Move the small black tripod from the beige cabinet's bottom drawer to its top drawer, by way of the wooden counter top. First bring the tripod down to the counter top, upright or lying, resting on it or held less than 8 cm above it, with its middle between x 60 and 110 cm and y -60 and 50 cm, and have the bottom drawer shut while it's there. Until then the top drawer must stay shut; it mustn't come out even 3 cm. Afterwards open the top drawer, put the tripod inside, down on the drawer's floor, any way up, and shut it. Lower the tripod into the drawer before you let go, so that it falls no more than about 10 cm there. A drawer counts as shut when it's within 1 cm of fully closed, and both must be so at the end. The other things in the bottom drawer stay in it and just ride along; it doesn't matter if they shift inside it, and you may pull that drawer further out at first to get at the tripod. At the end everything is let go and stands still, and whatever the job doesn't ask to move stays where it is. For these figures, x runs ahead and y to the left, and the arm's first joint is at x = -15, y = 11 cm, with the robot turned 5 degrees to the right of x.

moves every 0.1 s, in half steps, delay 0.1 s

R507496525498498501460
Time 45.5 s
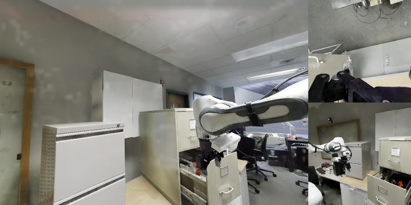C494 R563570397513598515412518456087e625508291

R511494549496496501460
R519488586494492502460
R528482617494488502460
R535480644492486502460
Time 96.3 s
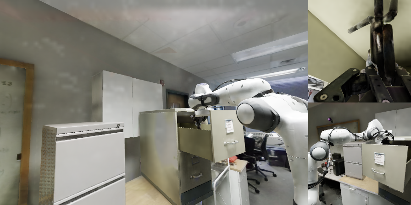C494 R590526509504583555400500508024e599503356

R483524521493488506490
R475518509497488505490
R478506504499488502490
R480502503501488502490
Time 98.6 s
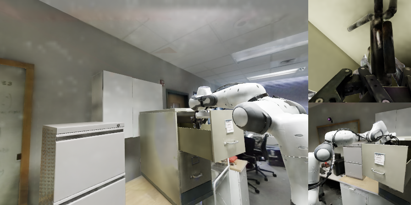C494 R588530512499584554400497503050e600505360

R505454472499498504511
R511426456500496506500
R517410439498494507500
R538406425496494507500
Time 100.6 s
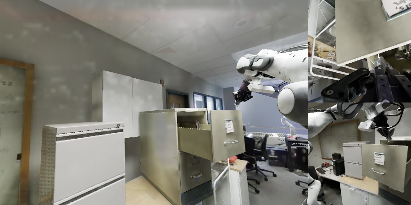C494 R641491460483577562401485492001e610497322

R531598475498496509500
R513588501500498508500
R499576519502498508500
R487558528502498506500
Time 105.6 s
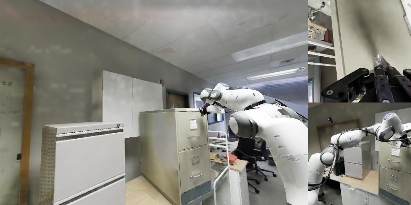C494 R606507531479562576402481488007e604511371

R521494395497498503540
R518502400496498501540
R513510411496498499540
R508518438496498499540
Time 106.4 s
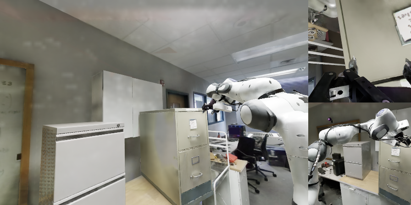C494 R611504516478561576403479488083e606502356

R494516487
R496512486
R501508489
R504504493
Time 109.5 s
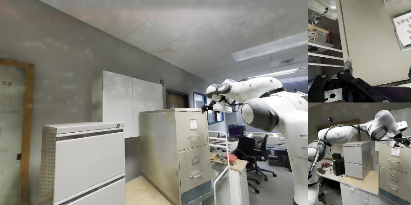C494 R611505515479562575403480489087e605502354

hold
hold
hold
hold
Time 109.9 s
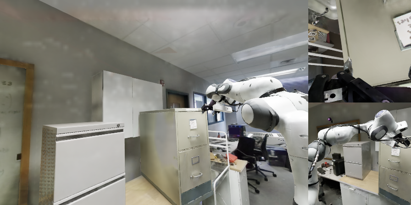C494 R611505515479562575403480489087e605502354

done
